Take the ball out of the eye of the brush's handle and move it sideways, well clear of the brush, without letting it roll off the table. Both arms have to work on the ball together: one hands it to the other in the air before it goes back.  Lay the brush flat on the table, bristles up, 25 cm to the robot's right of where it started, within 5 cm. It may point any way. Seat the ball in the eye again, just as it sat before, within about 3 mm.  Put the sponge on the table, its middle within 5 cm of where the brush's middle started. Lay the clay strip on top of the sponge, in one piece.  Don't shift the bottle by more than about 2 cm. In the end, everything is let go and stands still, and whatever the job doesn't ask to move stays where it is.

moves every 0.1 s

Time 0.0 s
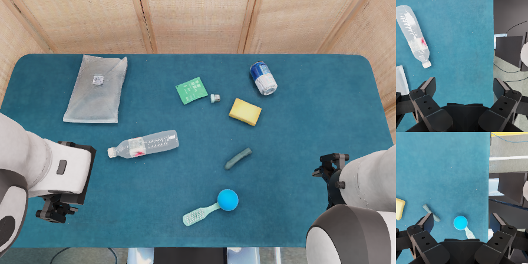C569 R565637267500600503493503400085e555556147 L440640273501600498492498400085e430555157

L511508500500500495500
L522517500500499490500
L541533500500499481500
L556547500499499474500
L565557499498499469500
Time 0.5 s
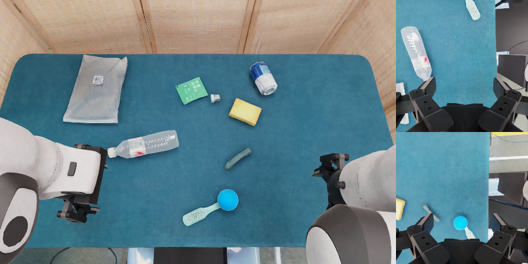C569 R565637267500600503493503400085e555556147 L449645274515599499493500400085e429555158

L568562499498499467500
L569563499498498467500
L568563499498498467500
L567564500497498468500
L565565501498498469500
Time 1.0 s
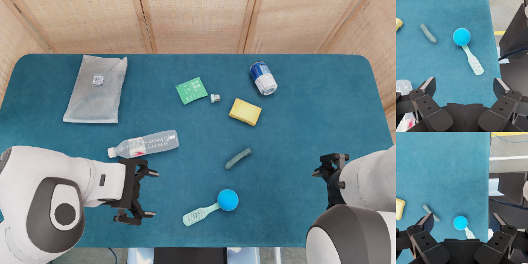C569 R565637267500600503493503400085e555556147 L480666272563578498496501400085e422549180

L562567503498498471500
L562569506499498472500e577502619
L558565511500499475500e592514614
L555562515501499476500
L545557516501500482500
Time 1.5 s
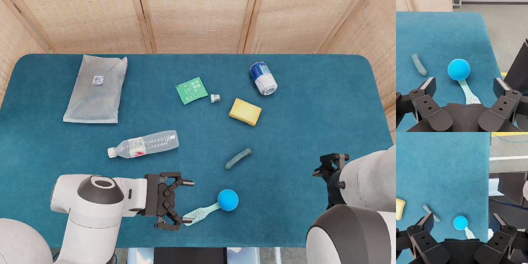C569 R565637267500600503493503400085e555556147 L503683270587549499500499400085e439549212

L536551515501500485500
L525539512501500490500
L518528509501500493500
L511517506501500496500
L507509505501500497500
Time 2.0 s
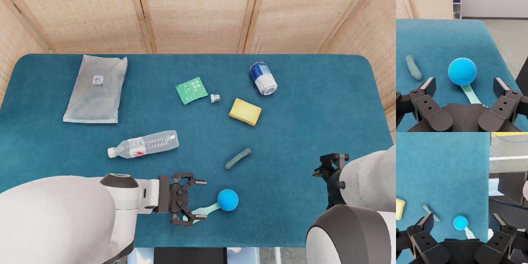C569 R565637267500600503493503400085e555556147 L511694273592539499500498400085e455558229

L504504504
L503503503
L503503502
L502503502
L502504501
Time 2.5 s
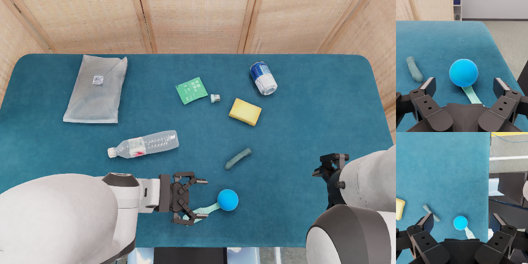C569 R565637267500600503493503400085e555556147 L511694273593538499500499400085e456559230

L501504501
L501503501
hold
hold
hold
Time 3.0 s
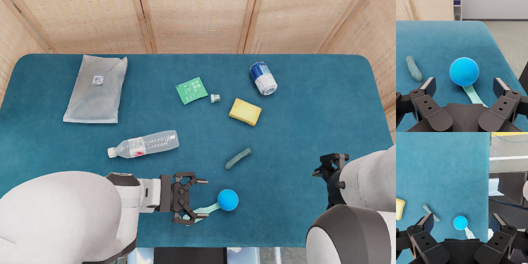C569 R565637267500600503493503400085e555556147 L512695274593537500500499400085e457560232

hold
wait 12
L508505499
L517511499
L530518500
L539525500
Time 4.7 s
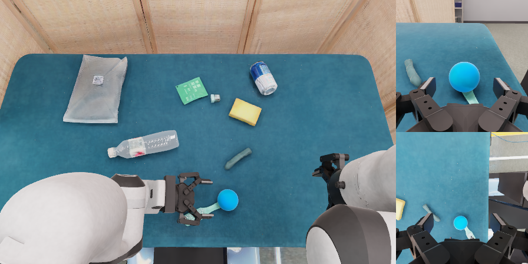C569 R565637267500600503493503400085e555556147 L517695273593535501501499400085e459561232

L540529501
L537530501500502503500
L526526502500502503500
L516522503500501504500
L507517503500500504500
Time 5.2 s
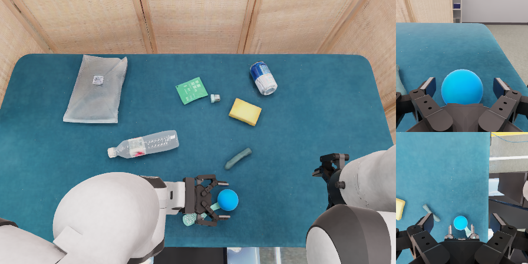C569 R565637267500600503493503400085e555556147 L528700273594535500500499400085e466565234

L503514503501500504500
L501512502501500503500
L501511502501500503500
L501511502500500503500
L502511501500501503500
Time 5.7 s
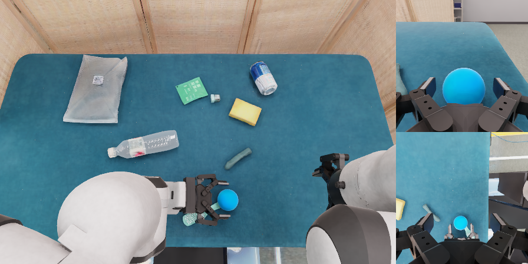C569 R565637267500600503493503400085e555556147 L528701273594535500500499400085e467566235

L502510501500501503460
L502508501500501502460
L501504501500500501460
L499502501500500501460
L498500501500500501460
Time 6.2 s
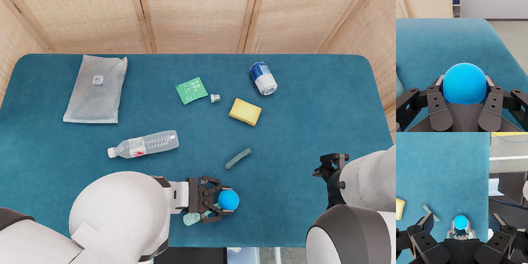C569 R565637267500600503493503400085e555556147 L529704273593537499500500400052e468567235

L498499501500500500460
L498499500500500501460
L498499500500500501460
L498499500500500501460
L498499500
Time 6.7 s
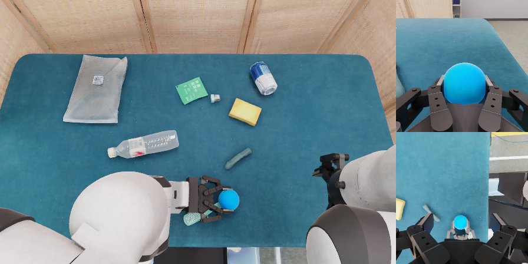C569 R565637267500600503493503400085e555556147 L529704273593537499499500400051e468567235

L498499500
L498499500
L498499500
L498499499
L498499499
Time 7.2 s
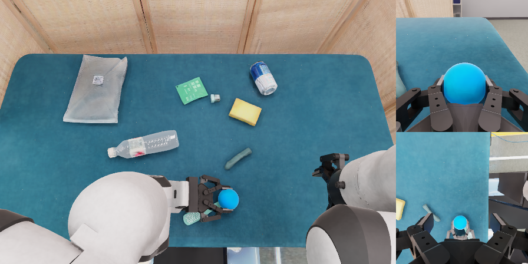C569 R565637267500600503493503400085e555556147 L528704274593538500500500400051e468567235

L499499498
L499499498
L499499498
L499499498
L499499498
L499499498
L499499498
L500499498
L500499498
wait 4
R490509499500498500468 L501491500
R480518498500495500468 L501482500
R461535497500491500471 L498463502
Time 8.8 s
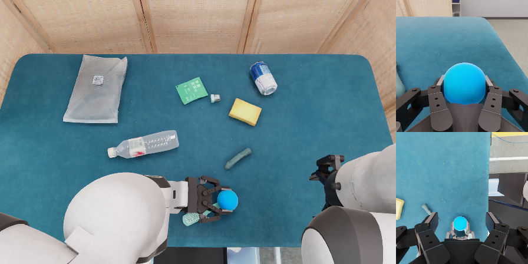C569 R563639267500600503495503400067e555555147 L528702273592539499499499400051e466565234

R445548496499487500481 L495445504
R434558495499485501490 L473442510
R431563494498485501500 L453444515
R430565494498485501500 L435458519501498498490
R430565495498485501500 L425470522500497498490
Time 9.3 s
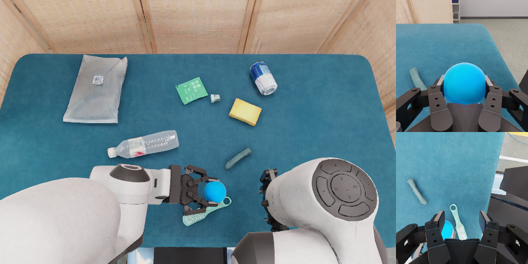C569 R540659265500600503516503401053e557553154 L514687278592540498498500400054e453556226

R430565495498486501500 L423478523500497497490
R430566496497486501500 L425482522500498496460
R429567495497486501500 L427483523500499496460
R428568496496486501500 L428484524500500496460
R435566496496488501500 L435485525500500496460
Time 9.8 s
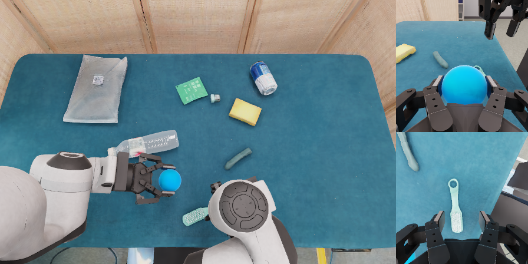C569 R519678263501600504534503406053e555547173 L486682285592540500500499400060e442554226

R441563498495489501500 L442486526500501497490
R458556501496493501500 L454491523500501497460
R471551503497497501500 L463495520500502498460
R482540504 L475499516499502498460
R489530504 L484501512499502498490
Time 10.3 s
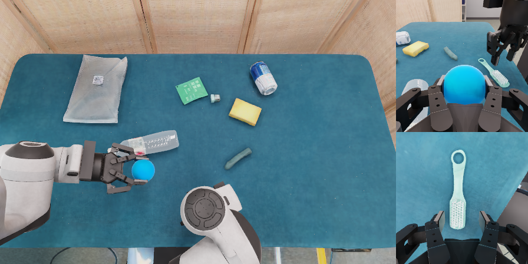C569 R505697261500600501543501410053e548548198 L467678291592539501502500400051e437554228

R492518505 L492501510499502498490e499508515
R495510506 L496501508500502498490e499507513
R496505506 L499500507500502497490
R497504505 L500499507500501497490
R497504504 L501499506500501497490
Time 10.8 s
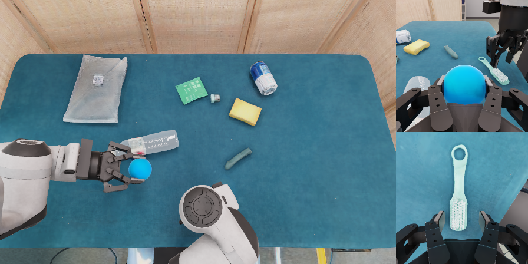C569 R504700262500600500543500410053e547550203 L465678292592539501501500400051e436555230

R497504504 L501500506
R498504503 L500500506
R498503503 L500501505
R499502502 L500501503
hold
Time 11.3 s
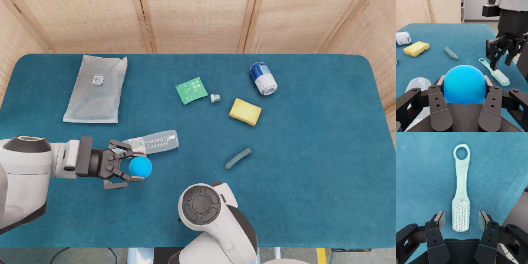C569 R504701263500600500542500409053e546550205 L465678293593537499500499400051e436556232

hold
hold
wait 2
R499507501
R498516503500501500500
R498523502
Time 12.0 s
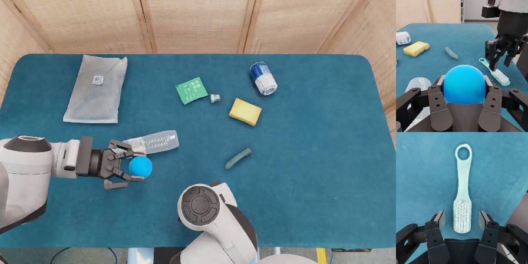C569 R504703263500600501542501409053e546551207 L465679293593537499500499400051e437557232

R498527501
R498523499
R497518497
R496510498
R495504498
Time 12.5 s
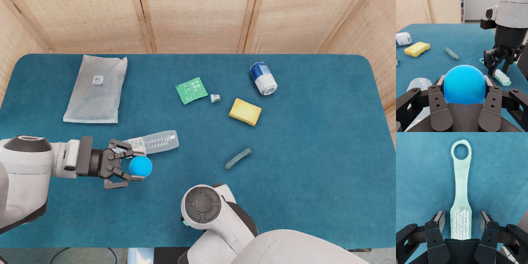C569 R504710263500600499541500409053e545554216 L465678294593537500500500400051e437557232

R495501499
R496499500
R496499500
R497500499
R497500499500500499460
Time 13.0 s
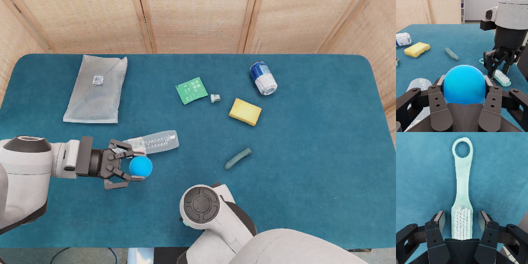C569 R504710263500600500541500409051e545554216 L465678293593537500500500400051e437556232

R498500499500500499460
R499500500500500500460
R501500500500500500461
R501500500500500500468
R501500500500500500468
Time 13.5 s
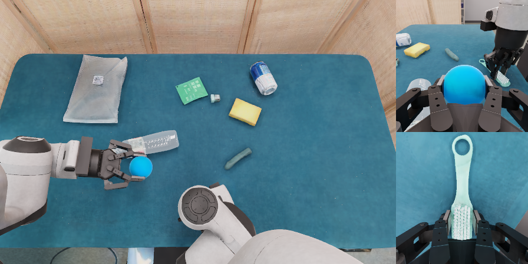C569 R503710263500600500541500409032e545554215 L465678293593537500500500400051e436556232

R501500499500500500468
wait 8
R501488499
R501475499
R515459499
R531446499
R556453499
R574466497
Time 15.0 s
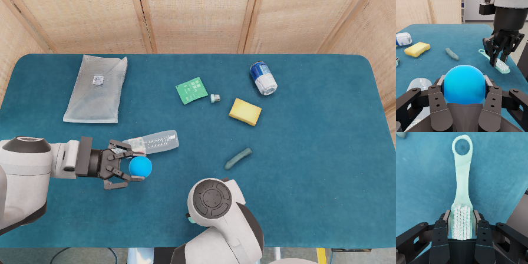C569 R510699265499600500540500409032e548549203 L465678293593537500500500400051e436556232

R586480494
R590490492
R588493492
R585494493
R582494495
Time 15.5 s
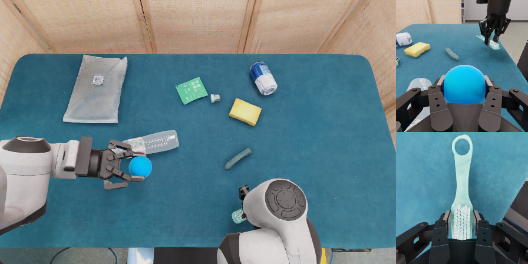C569 R543697264500600500540500408032e555547192 L465678293593537500500500400051e436556232

R581495496
R569506497
R557517498
R534527499500497500490
R516535500500497500490
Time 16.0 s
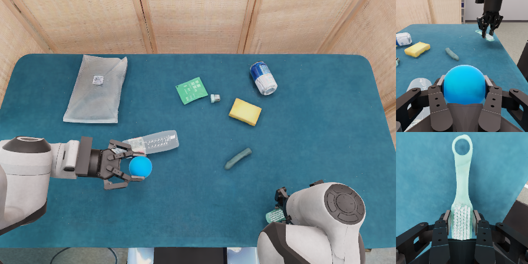C569 R566700263500600501539501408032e559547194 L465678293593537500500500400051e436556232

R505532500499497500490
R501526500499497500490
R501516502
R501508505
R502503506
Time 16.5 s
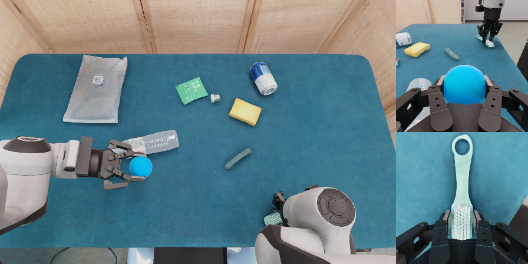C569 R566708261500600499540499408032e561549205 L465678293593537500500500400051e436556232

R502501506
R502500506
R502500506
R502504505
R501508503
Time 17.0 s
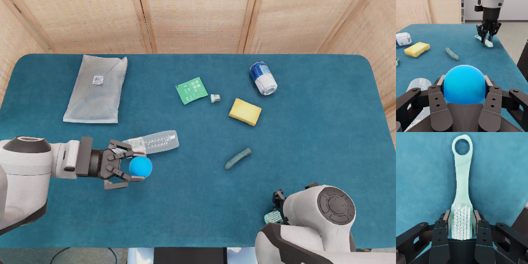C569 R566708263500600500541500409032e561549206 L465678293593537500500500400051e436556232

R501508501500499500516
R501507500499500500516
R501504500499500500516
R501502501500500500509
hold
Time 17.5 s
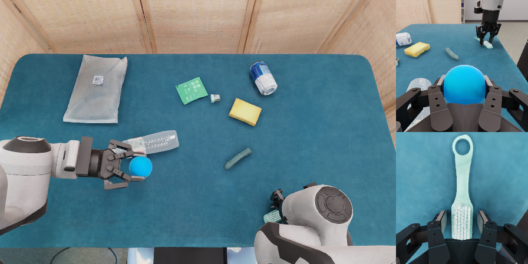C569 R566710263500600500542500409048e561550209 L465678293593537500500500400051e436556232

hold
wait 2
R500487497
R500475495
R497454503500501500537
R495436510500503500537
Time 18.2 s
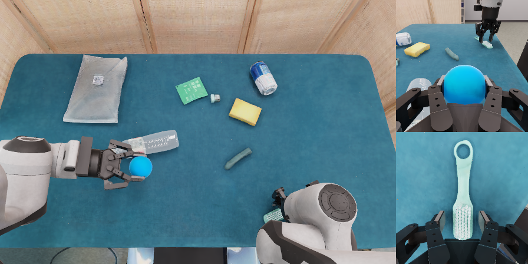C569 R567705264500600499541499409056e561549205 L465678293593537500500500400051e436556232

R488442536500511500534
R482455558500518500525
R476476571499523500516
R474493577497525501507
R474505579496526501500
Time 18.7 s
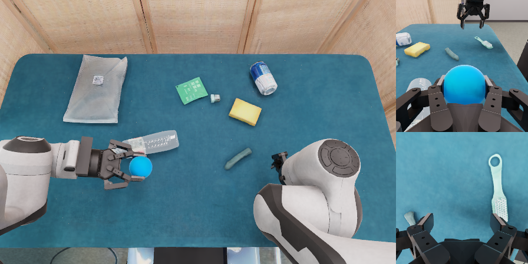C569 R562690287501600504521504402085e559548201 L465678293593537500500500400051e436556232

R475511581495526501500
R474512582495526501500
R473510584495525501500
R471507585496525501500
R471505586496525501500
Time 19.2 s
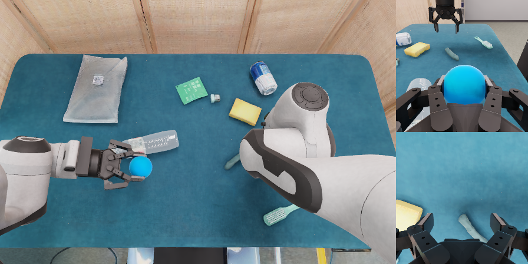C569 R555693317499600503490503400085e560557224 L465678293593537500500500400051e436556232

R472503586496525500500
R474502587497526500500
R476505580497524499500
R477507573497522499500
R481516552497516499500
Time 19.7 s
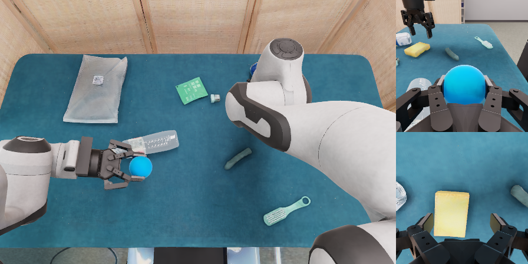C569 R548696345499600502463502407085e557571242 L465678293593537500500500400051e436556232

R485522535497510500500
R489519519498506500500
R491511510498504500500
R491500507499503500500
R490491506
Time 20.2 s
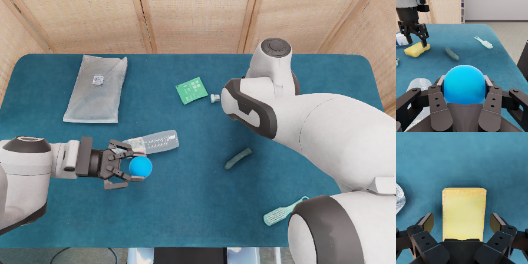C569 R547705350500600500459500409085e556580250 L465678293593537500500500400051e436556232

R490487506
R490487505
R490488504
R490488503
R491489502
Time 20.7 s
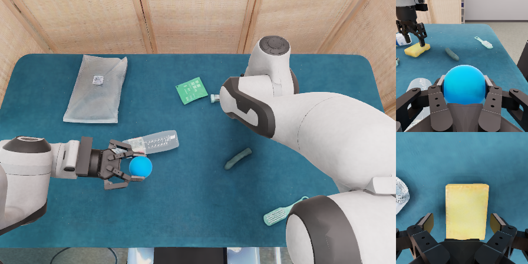C569 R546704352500600501458501409085e556580250 L465678293593537500500500400051e436556232

R494492499
R497494498
R500496497
R501497497
R501498497
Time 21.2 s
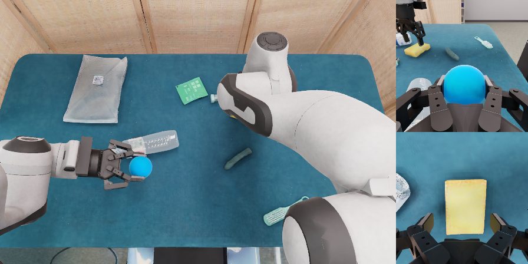C569 R545702352500600500456500410085e554580250 L465678293593537500500500400051e436556232

R500499498
R500500498
R500501498
R500501498
R500501498
R500501498
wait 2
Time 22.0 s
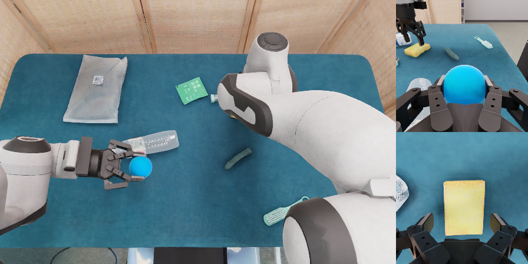C569 R545702351500600500456499410085e555579250 L465678293593537500500500400051e436556232

hold
hold
hold
hold
hold
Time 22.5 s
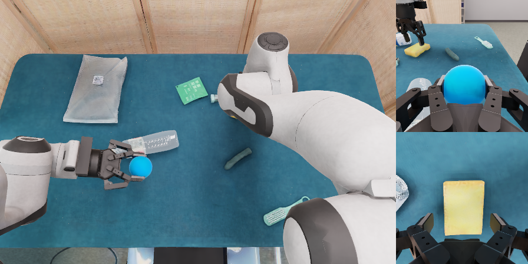C569 R545702351500600499457499410085e555579250 L465678293593537500500500400051e436556232

hold
R500508501
R501517502
R502523501
R503529502
R503526501
R503522500
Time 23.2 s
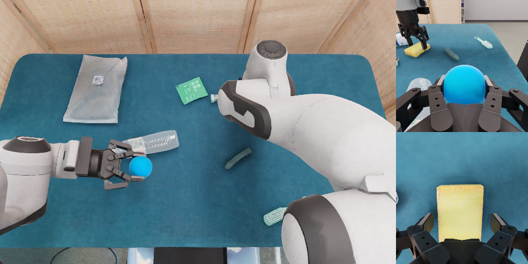C569 R545708349500600499457499410085e555581251 L465678293593537500500500400051e436556232

R502515502
R502509503
R501506505
R501505506
R501505505501500500460
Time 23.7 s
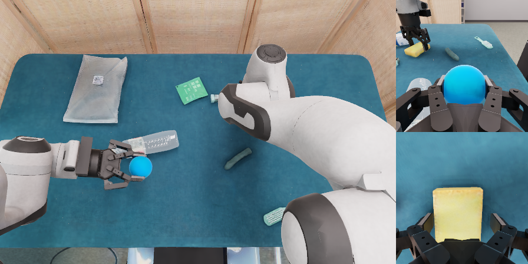C569 R546709348500600499457499410083e555581251 L465678293593537500500500400051e436556232

R501505505501500500460
R501505505501500500460
R500505504500500500460
R500504504500500500460
R500502504500500500460
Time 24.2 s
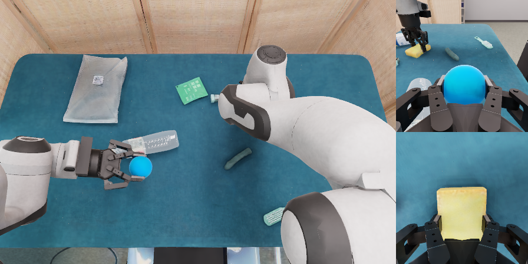C569 R546710349500600500457499410053e555582251 L465678293593537500500500400051e436556232

R500502504500500500460
R500502503500500500460
R500502502
hold
hold
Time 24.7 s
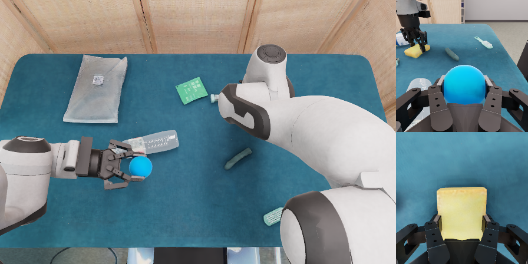C569 R546710350499600500457500410053e555582252 L465678293593537500500500400051e436556232

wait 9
R500488498
R500474498
R497453490499498500490
R493433479499496500490
R483438453498486499490
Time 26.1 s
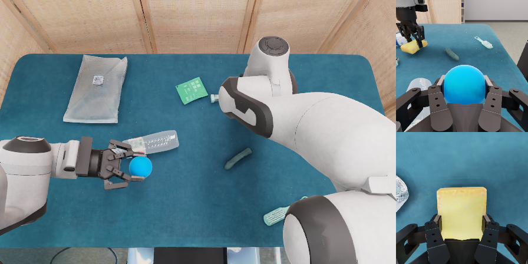C569 R545702352499600502460501409053e555579249 L465678293593537500500500400051e436556232

R474450427498478499490
R469469405498473499490
R469482394498471498490
R471489393500470497490
R473490393501469497490
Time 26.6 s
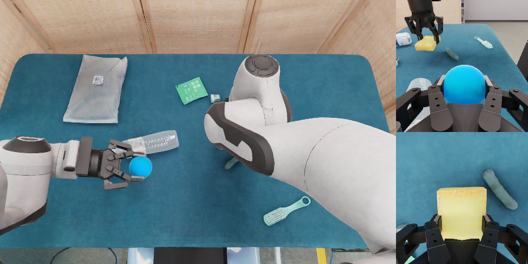C569 R531695326497600498491498400053e553563233 L465678293593537500500500400051e436556232

R475489395502469497490
R476488396502469497490
R477488397503469497490
R478488398503469497490
R478492400503469497490
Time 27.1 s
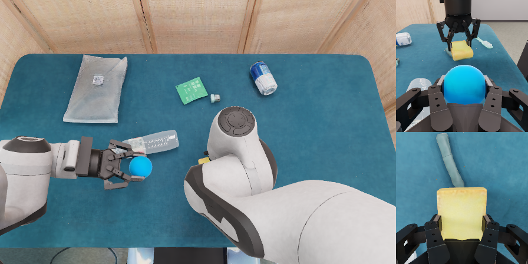C569 R517694294498600498531498405053e551554217 L465678293593537500500500400051e436556232

R478496401503468498490
R486513421503476498490
R494529440502485498490
R504537462502492498490
R509541477501496498490
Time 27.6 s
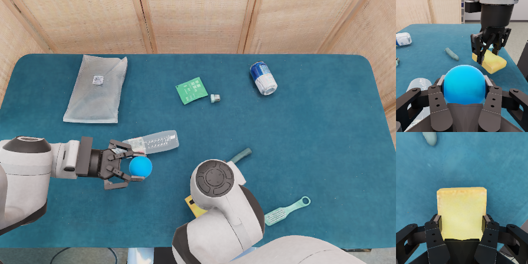C569 R509700273499600500554500416053e548551209 L465678293593537500500500400051e436556232

R510534485
R509527487
R507516488
R504507489
R503502490
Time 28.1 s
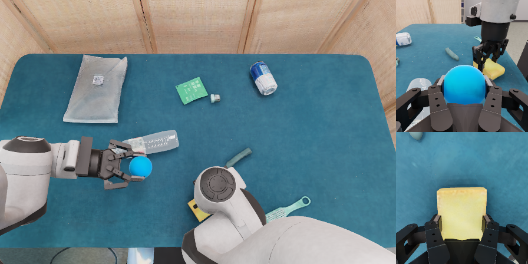C569 R511709272499600499554500416053e547554217 L465678293593537500500500400051e436556232

R503500491
R503500491
R503500490
R503503490
R504506491
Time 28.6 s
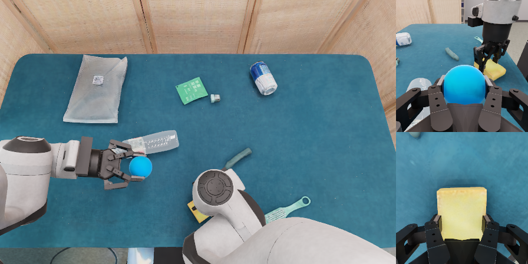C569 R511709271500600499554500416053e547554217 L465678293593537500500500400051e436556232

R504505494500501500532
R503504496500501500532
R502504497500500500532
R502503498500500500524
R502502497500500500515
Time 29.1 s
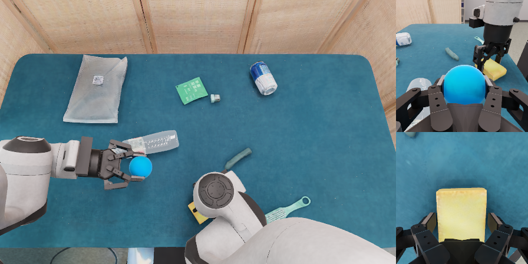C569 R511710270500600500554500416082e547554217 L465678293593537500500500400051e436556232

R501502497500500500507
R501501498
hold
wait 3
R501487498
R502473496
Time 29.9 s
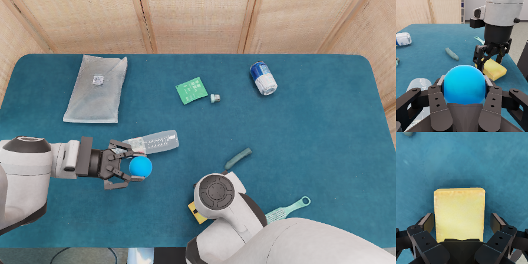C569 R511710269500600500554500416085e547554216 L465678293593537500500500400051e436556232

R499450499500499501494
R498430502500497500494
R490424515503486504494
R481426524505476508500
R473434530506469512500
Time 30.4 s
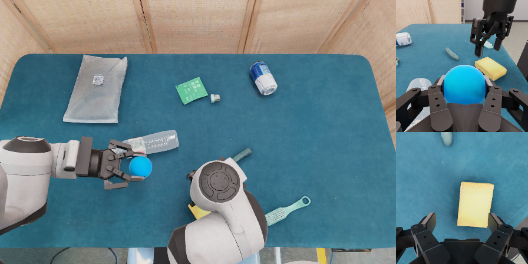C569 R506689276494600505564508423079e549548199 L465678293593537500500500400051e436556232

R466442532505465513500
R462448533505464514500
R460450534504463514500
R455455531504462515500
R449460527505462516500
